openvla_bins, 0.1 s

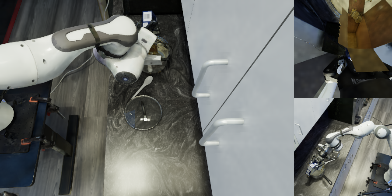R 4 -327 900, 22 -76 61, -96 -4 29, 43. Camera 880, 0 -46 -89

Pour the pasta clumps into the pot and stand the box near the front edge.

128 130 127 132 127 128 8
